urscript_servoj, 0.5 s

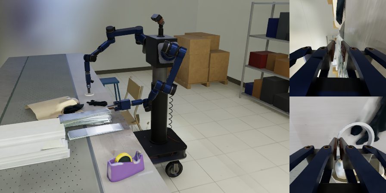R joints -9 70 -51 -82 -69 43, 583 -261 82, 1 0 -100, 0 100 0, 5. L joints 64 105 -42 57 88 -44, 460 127 54, 100 3 -5, -5 3 -100, 14. Torso joints 151. Base. Head 0 47. Camera 784 2102 874, -29 -89 -34, -95 31 0
servoj([-0.1645, 1.2214, -0.8928, -1.4349, -1.2107, 0.7427]) # right
rq_move(237) # right
servoj([1.1175, 1.8396, -0.7301, 1.0002, 1.5372, -0.7750]) # left
rq_move(206) # left
set_torso([0.151])
set_base([0.000, 0.000, 0.0000])
set_head([0.0002, 0.8126])

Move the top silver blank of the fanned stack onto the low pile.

rq_move(255) # right
servoj([1.1092, 1.8416, -0.7187, 0.9936, 1.5278, -0.7805]) # left
rq_move(207) # left
